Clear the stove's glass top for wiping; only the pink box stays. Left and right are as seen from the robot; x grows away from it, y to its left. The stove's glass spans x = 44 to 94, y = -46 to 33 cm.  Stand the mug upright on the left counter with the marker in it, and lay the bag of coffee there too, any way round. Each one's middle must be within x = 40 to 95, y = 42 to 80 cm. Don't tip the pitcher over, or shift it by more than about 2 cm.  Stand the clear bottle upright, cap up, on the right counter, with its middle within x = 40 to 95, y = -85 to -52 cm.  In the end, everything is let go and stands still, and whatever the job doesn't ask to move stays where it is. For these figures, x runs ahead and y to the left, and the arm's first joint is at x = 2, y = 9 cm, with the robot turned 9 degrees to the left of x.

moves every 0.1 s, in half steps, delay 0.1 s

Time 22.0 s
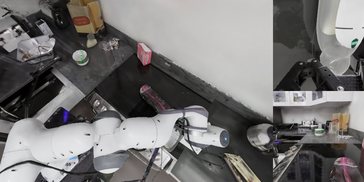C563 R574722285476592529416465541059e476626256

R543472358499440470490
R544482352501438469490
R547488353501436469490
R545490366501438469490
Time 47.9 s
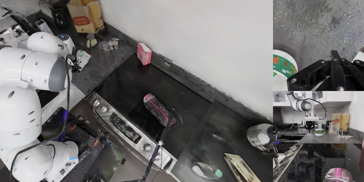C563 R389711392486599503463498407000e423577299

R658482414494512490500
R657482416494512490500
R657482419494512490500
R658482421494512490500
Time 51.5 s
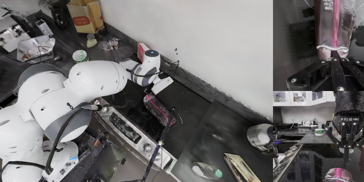C563 R528701341511598486421500439000e448578275

hold
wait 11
R500518496
R500536493
R502558492
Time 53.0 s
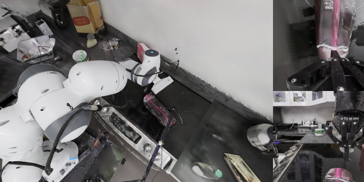C563 R527701340511598486421500438000e449578275

R507574492
R511582496
R512584497
R511580503
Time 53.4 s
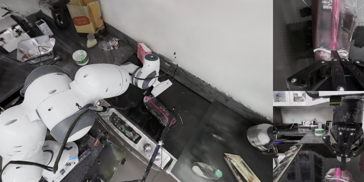C563 R527710338509598485422498437000e451581276

R511576507
R510570510
R511564512502502496500
R496546521504498495500
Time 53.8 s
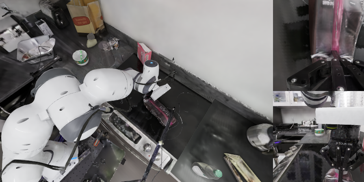C563 R527718337509599485422497437000e454584277

R477534527505494497500
R441534541506484499500
R403534549508478502500
R384532551507474505500
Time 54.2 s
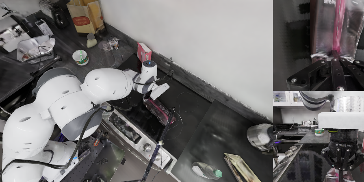C563 R524719341511598487426500433000e453584278

R374532545508474507500
R391532531507478508500
R411532517507482508500
R438532505504488507500
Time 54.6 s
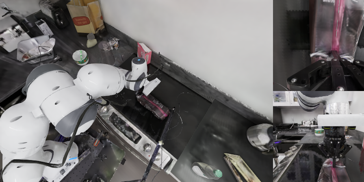C563 R510719348511599491434500425000e450581279

R458532499503494505500
R470530496
R475530496
R476530498
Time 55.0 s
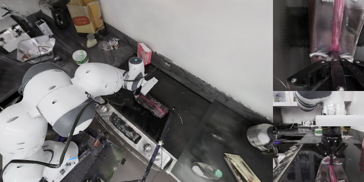C563 R508719348510599491436500423000e449580279

R476530498
R476530498
R476530498
R455530505505494504500
R435530515506490506500
R395530530507484508500
R364530541506478510500
R342530550507476512500
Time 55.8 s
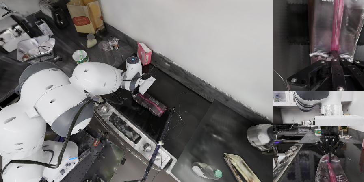C563 R500719352510599493440500420000e447579279

R331530551508476514500
R328532550508480514500
R330532545508482514500
R331532544507488517500
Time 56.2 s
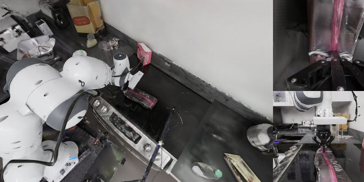C563 R479719361506600497452500412000e442576282

R330532542507490517500
R330532542507494517500
R329532543507496517500
R328532542506498518500
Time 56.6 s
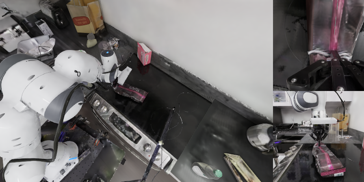C563 R458719369502600500460501409000e438575285

R328534542507500519500
R329534541505500520500
R330536542505500520500
R333538543505500520500
